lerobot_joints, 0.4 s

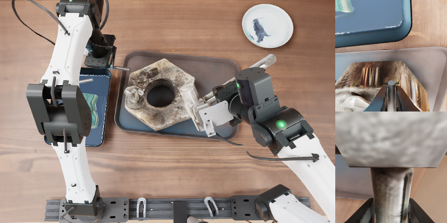R joints 25 66 55 -38 -2 -95, 291 -103 215, 57 32 -76, 64 40 65, 31. L joints -3 128 119 -84 8 -81, 422 207 131, -7 -14 -99, 98 -20 -4, 9. Camera 28 40 913, 30 -1 -95, -2 -100 1
{"right_j1.pos": 25.2, "right_j2.pos": 66.3, "right_j3.pos": 55.2, "right_j4.pos": -37.9, "right_j5.pos": -2.5, "right_j6.pos": -95.3, "right_grip.pos": 32, "left_j1.pos": -3.4, "left_j2.pos": 128.2, "left_j3.pos": 119.2, "left_j4.pos": -84.5, "left_j5.pos": 8.3, "left_j6.pos": -81.1, "left_grip.pos": 9}

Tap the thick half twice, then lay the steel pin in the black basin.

{"right_j1.pos": 39.9, "right_j2.pos": 71.9, "right_j3.pos": 64.2, "right_j4.pos": -56.1, "right_j5.pos": 10.8, "right_j6.pos": -70.3, "right_grip.pos": 0, "left_j1.pos": 5.7, "left_j2.pos": 116.4, "left_j3.pos": 100.1, "left_j4.pos": -70.5, "left_j5.pos": 7.5, "left_j6.pos": -83.9, "left_grip.pos": 0}
